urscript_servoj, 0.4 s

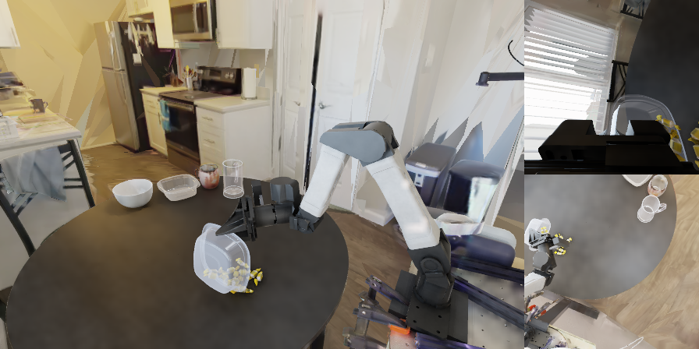R joints 1 125 49 68 -39 72, 464 151 195, 76 64 -11, 6 -24 -97, 14. Camera 52 578 625, 51 -76 -41, -83 -56 0
servoj([0.0261, 2.1756, 0.8609, 1.1787, -0.6734, 1.2588])
rq_move(208)

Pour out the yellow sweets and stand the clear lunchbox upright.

servoj([0.1356, 2.2754, 0.8884, 1.2791, -0.5410, 1.4293])
rq_move(255)
